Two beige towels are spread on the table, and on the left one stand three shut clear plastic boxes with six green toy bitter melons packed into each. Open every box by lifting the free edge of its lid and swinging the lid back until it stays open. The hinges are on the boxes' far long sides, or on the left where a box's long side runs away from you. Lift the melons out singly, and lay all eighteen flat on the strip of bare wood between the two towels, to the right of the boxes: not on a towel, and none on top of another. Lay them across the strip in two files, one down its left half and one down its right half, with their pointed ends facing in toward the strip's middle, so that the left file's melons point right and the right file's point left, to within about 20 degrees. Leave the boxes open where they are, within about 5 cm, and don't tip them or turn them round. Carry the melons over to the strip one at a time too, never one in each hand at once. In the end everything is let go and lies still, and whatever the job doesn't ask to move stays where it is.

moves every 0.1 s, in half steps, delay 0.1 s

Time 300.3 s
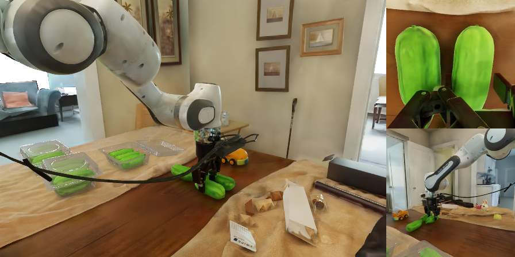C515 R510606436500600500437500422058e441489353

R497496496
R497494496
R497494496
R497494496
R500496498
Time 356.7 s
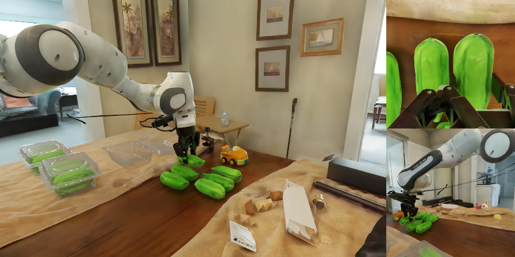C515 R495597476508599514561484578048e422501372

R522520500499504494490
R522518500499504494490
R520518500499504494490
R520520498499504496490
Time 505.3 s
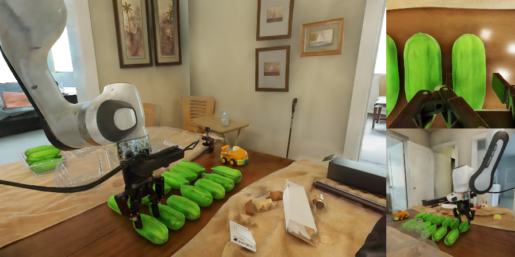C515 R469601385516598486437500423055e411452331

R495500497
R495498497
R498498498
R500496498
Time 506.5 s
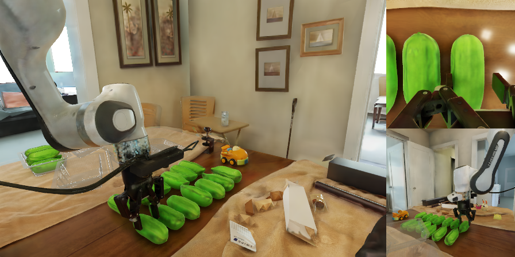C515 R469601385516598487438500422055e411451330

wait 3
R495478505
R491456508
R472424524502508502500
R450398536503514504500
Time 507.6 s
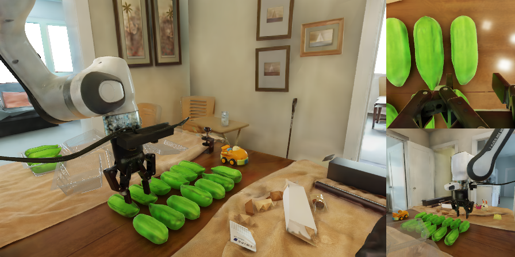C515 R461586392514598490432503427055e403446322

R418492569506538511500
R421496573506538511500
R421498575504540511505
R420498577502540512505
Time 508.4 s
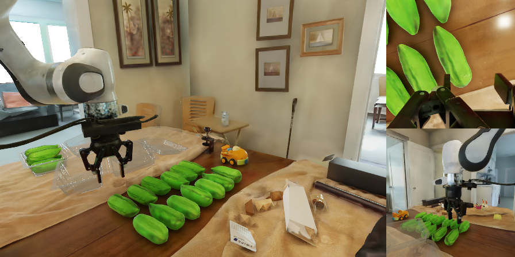C515 R439582410504600496412502453060e399446324

R418508581499540515500
R416508582499540516500
R417508584499538516500
R415508584499538516500
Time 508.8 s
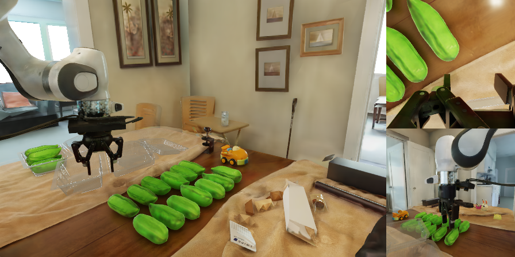C515 R428581420498600499405498469060e398447328

R412508583497538517500
R412508583497540517500
R412510583495540517506
R410510583495540517506
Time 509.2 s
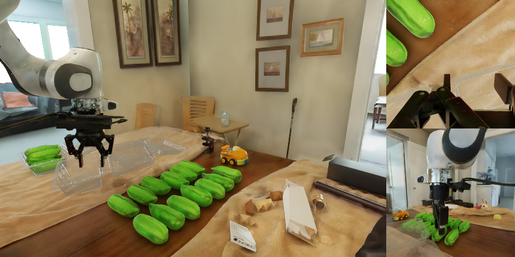C515 R417580430492600502401493485061e398449333

R410510583496538519500
R410510581496538519500
R408510581494538520500
R410510581494538520500
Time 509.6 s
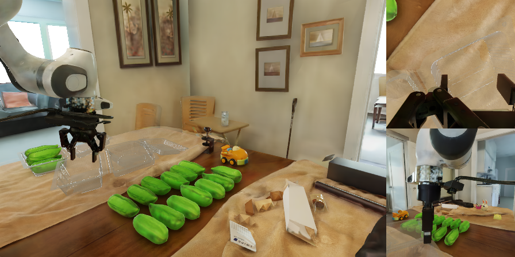C515 R406579440486599505401486501066e397451337

R408510581494538520500
R406512582492538520500
R406512582492538520500
R406512582490538522500
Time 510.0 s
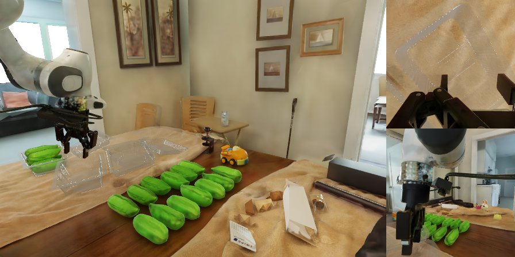C515 R395578450481598508404480517066e397454343

R406510582490538522500
R406510580490536522500
R406506580490536522505
R403504578488536523505
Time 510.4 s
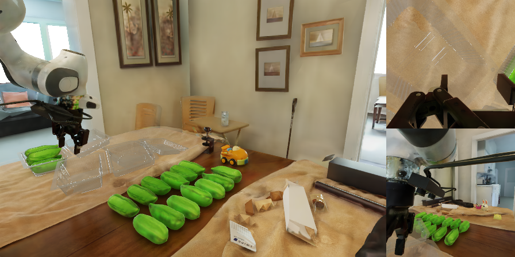C515 R385577460475596511410473533067e396457348

R405502578488536523500
R405500578486536523500
R405498576486536523500
R407498574486534523500
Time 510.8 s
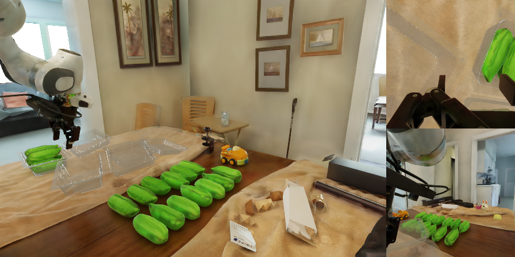C515 R374575470469594514419466547072e394461353

R427504555487526519500
R434506550487522517500
R440506545487520517500
R441506542487520517500
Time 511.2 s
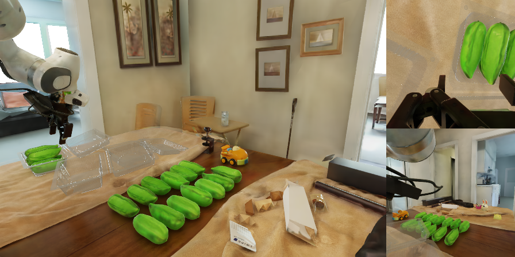C515 R366572478465592516427463557072e392464357

R442506538489518516500
R447508533489516514500
R452510526488514513500
R456512523488512513500
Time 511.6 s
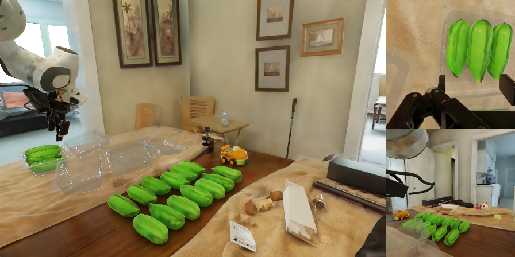C515 R361570482463591517432461562072e391466360

R457512521490512512500
R459514520490512512500
R459514518490512512500
R460514516490510510500
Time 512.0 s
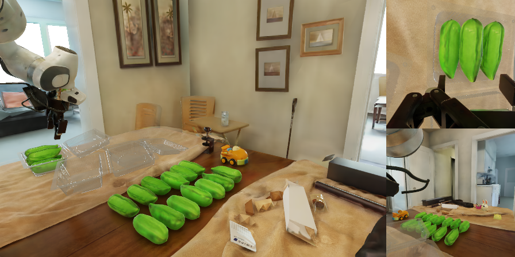C515 R359569485462591518435460565072e391468361

R465516511490508510500
R469518508489506508500
R473520505489506508500
R473520505489504508500
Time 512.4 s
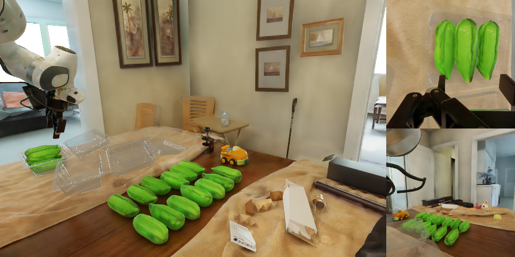C515 R358569486461590518437459566072e391468362

R472520503491504508500
R476516505493504505500
R485512505495504505500
R493504504
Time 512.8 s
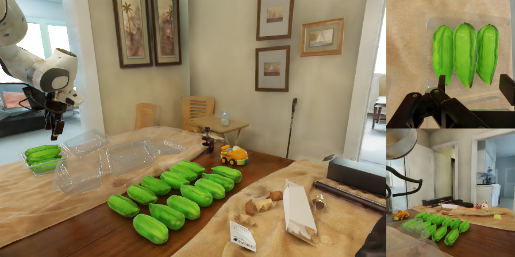C515 R355571486459590516439460568072e390470363

hold
R502496500
R504496497
R503498495
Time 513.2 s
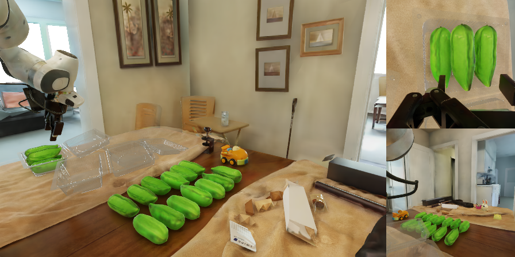C515 R354571487458589515440460569072e390471364

R503500495
R503500495
R503500495
R503500495
R503500495
R501500496
R501500496
R499500494
R499500496
R499498496
R499498496
R499498496
R499498496
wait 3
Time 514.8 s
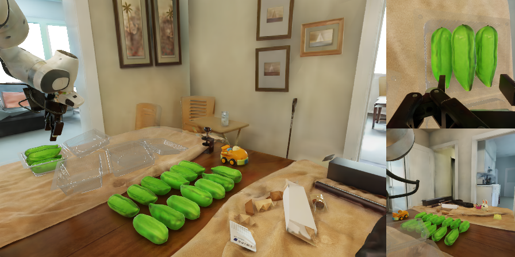C515 R354571486458589515440460569072e390471364

hold
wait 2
R491520506502498500500
R481538508502496500500
R472558514502494500494
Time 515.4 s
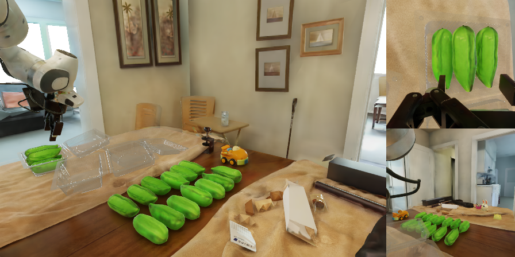C515 R354571485458590515440460569072e390471364

R467572521504494499494
R467580527
R465582531
R470572534
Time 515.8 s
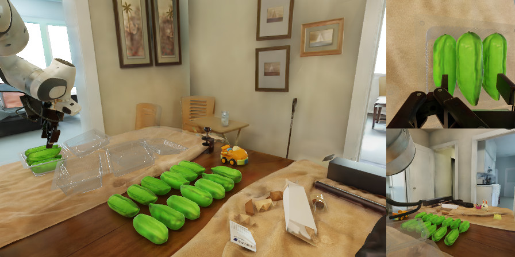C515 R349580485457589513439461569065e389474367

R473560536
R473556538
R473558540
R479546537
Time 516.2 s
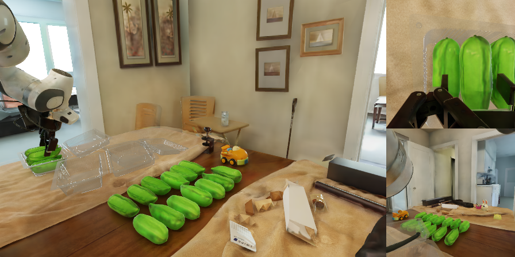C515 R346588485457589513439461569065e388478370

R486534533
R492522532
R496514529
R497510527
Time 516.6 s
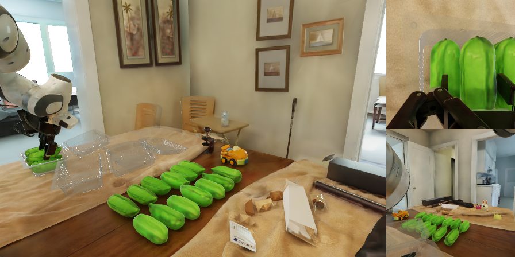C515 R344591487457589513439460569065e387481372

R497512525
R498514521504498497460
R499512516501498496460
R502508510501498496460
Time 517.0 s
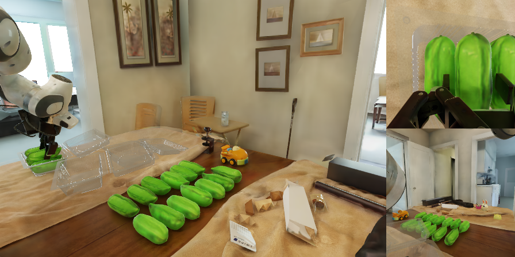C515 R343592489457589514439459568058e387483373

R503504505500500498460
R504504499500500498460
R505504497498502498460
R505502497498502498460
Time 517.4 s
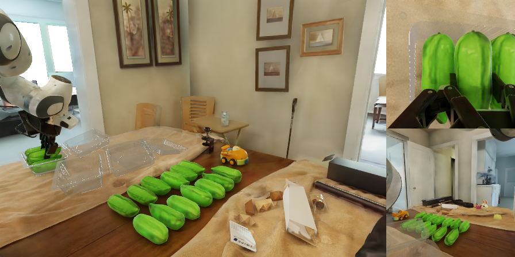C515 R343592490457589515438459567047e386485374

R505502495
R505502495
R505502495
R505502495
R508488490
R511474486
R514456479
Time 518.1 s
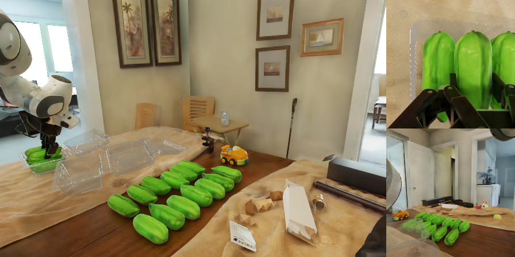C515 R343593491458589515438459567047e386484373

R517440472
R520410459
R524388446
R518406447
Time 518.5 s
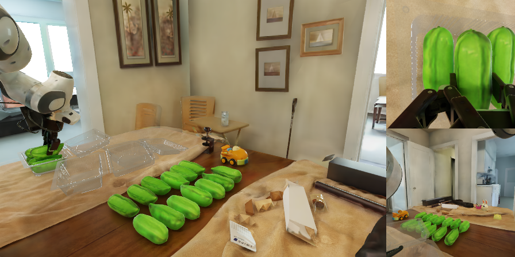C515 R346587491459590516438459567047e387482372

R511432451
R502462457
R497482462
R495488466
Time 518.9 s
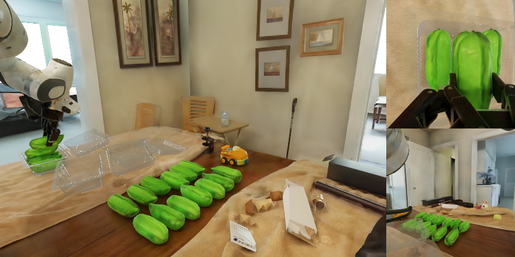C515 R349578488459590516438460567047e388475368

R495486474
R495486483
R494488489
R495492495
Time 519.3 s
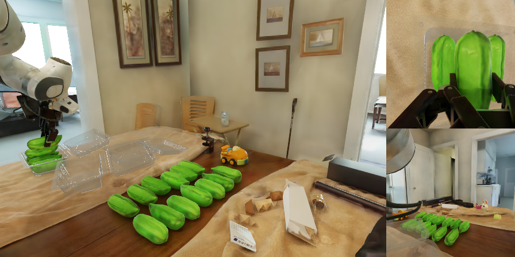C515 R349577485459590514438461567047e388473366

R496498501
R497500505
R497502505
R497502505
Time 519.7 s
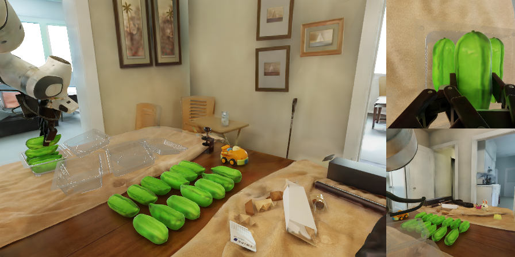C515 R348576484458590514438461568047e389472365

R497502505
R499502504
R499504504
R499504506
R499504506
R499504504
R499502506
R499502506
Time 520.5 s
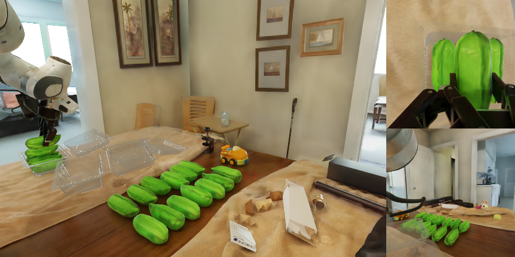C515 R348577484458590514438460568047e389472365

R499500506
R499500506
R499500506
hold
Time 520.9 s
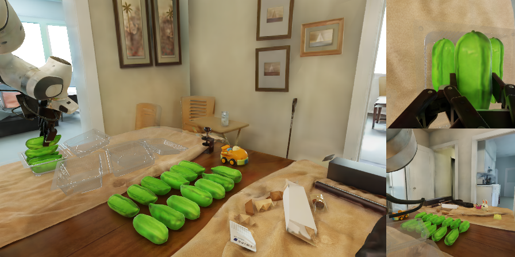C515 R348577484458590514439460568047e389472365

hold
hold
hold
hold
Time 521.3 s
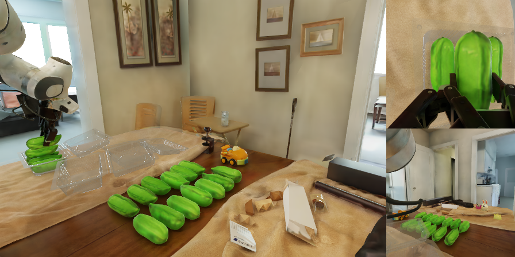C515 R348577485458589515438460568047e389473365

hold
R517498482498506498490
R534496467494512499490
R555494446489522498490
R573492426485530497490
R583486414485534495490
R583482406485536495490
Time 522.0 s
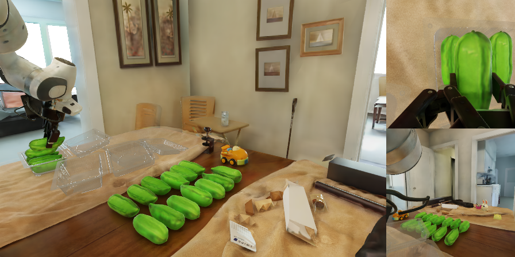C515 R354578481458590514444462574047e390470363

R582482402485538495490
R582484402487538494490
R582488402487540494490
R583492404487540494490
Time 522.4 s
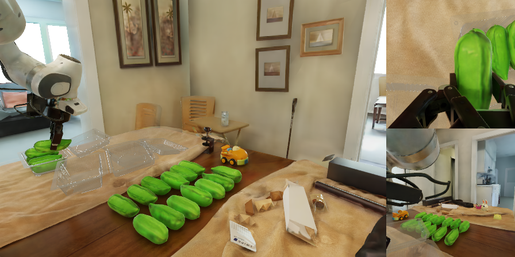C515 R365577471461591512455469584047e392463356

R581492404489540494490
R581494406489540494490
R581494406489540494490
R579494407489540494490
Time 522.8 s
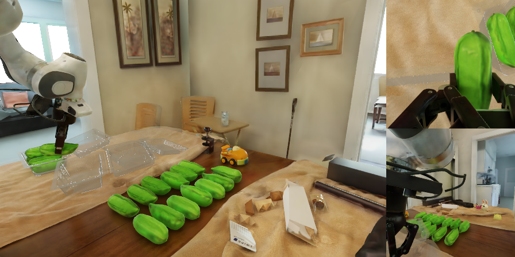C515 R376577461464592512468476592047e393458349

R578496409491540494490
R578496409491540494490
R576498409491540496490
R576498409491540496490
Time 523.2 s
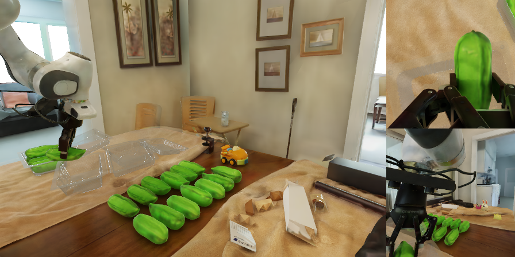C515 R387578450467594511483482597047e394454343

R576496411493540495490
R576496411493540493490
R574496412493540493490
R574496412493540493490
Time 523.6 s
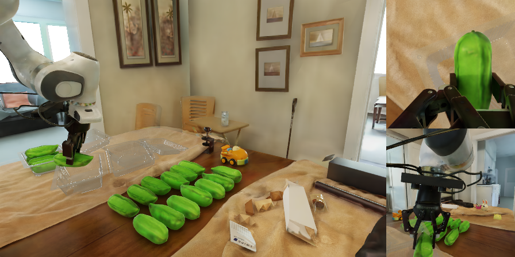C515 R398579440469594512499488599047e395451337

R574496412493540493490
R576498411493540493490
R576498411493540493490
R576498411492538491490
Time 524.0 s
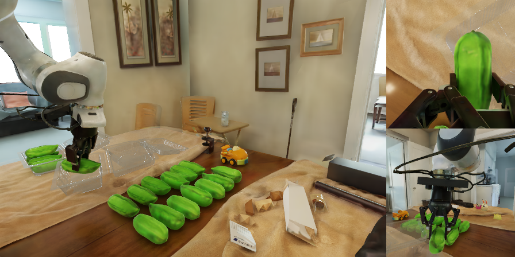C515 R409580430471595512516492598047e396448331

R576498411492538491490
R576498411492538491490
R575498414492538491490
R577500413492538489490
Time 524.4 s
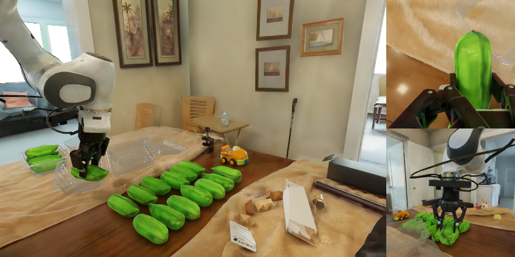C515 R420582420474596513533496594047e397447326

R575504414492538489490
R573506414492536491490
R566522420494536491490
R560538425494534491490
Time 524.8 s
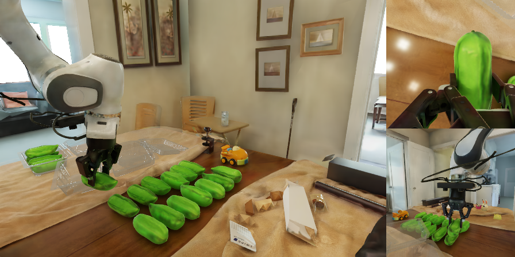C515 R431584409477597513548500588046e398446323

R554550432494532491490
R533558453495524493490
R519562472496518493490
R507560486499514494490
